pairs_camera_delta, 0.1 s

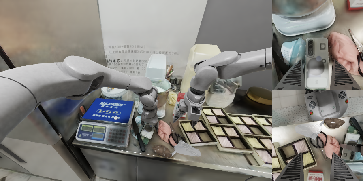R 271 187 632, 3 77 64, -96 -17 24, 93. L 95 256 768, 9 70 71, 90 25 -36, 97. Base. Camera 685, 0 -81 -58

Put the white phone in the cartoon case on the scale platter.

R: position x=+0 y=+0 z=+0 rotation rx=+0.0 ry=+0.0 rz=-0.1 grip=-1 | L: position x=+1 y=+0 z=+0 rotation rx=+0.0 ry=+0.4 rz=-0.1 grip=-9 | base forward=+0 left=+0 turn_left=+0.0
